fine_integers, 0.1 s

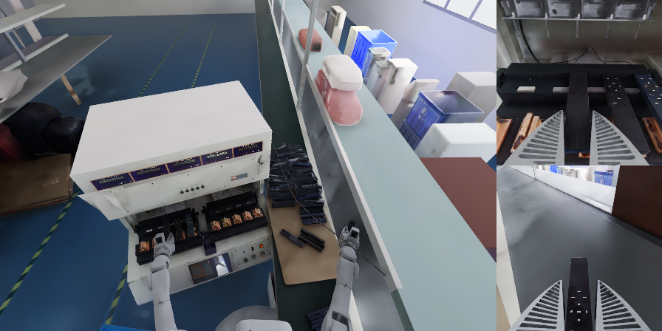R 651 -550 39, 73 -42 -54, -49 -87 1, 45. L 568 547 83, 77 29 -57, 35 -94 0, 37. Camera -41 20 1322, 69 4 -72, 4 -100 -2
65138,-54990,3883,24721,-6444,13561,4514,56783,54703,8261,-26076,-4653,-13560,3709

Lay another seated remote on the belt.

63136,-52116,6738,25130,-5864,13749,4718,56319,54272,10349,-26090,-4691,-13564,0
